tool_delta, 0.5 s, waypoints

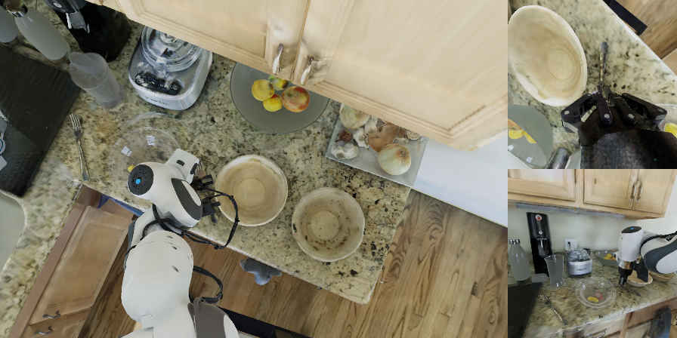R -140 1282 198, 29 95 9, -91 31 -27, 15. Camera 1317, 1 98 20, 100 -1 0

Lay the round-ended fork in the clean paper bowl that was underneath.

R501500518500500500499
